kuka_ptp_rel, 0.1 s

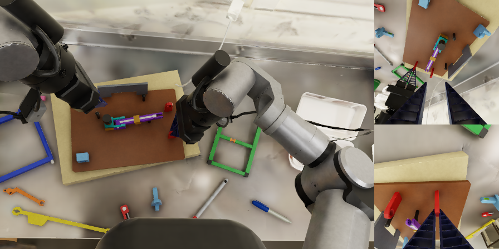R joints -68 -45 52 -89 -84 81 44, 391 -60 90, -4 26 -96, -99 -16 0, 8. L joints -74 64 -43 -98 98 85 -88, 417 120 232, 6 -33 -94, 82 56 -14, 34. Camera 142 10 878, 32 -13 -94, 1 -99 14

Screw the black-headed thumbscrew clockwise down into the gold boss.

R: GRIP(0.0)
L: PTP_REL {A1 -0.66, A2 -1.73, A3 -2.21, A4 0.40, A5 -2.45, A6 0.45, A7 -3.70}
L: GRIP(35.5)
